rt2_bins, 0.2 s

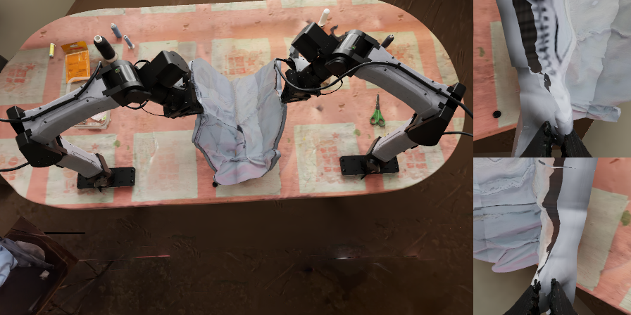R 155 -143 253, -11 51 -85, 9 -85 -52, 9. L 135 102 259, 4 -54 -84, 10 -83 54, 9. Camera -209 4 1010, 25 0 -97, -5 -100 -1

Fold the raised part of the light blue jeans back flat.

0 130 106 129 126 128 128 255 129 109 116 131 128 128 255
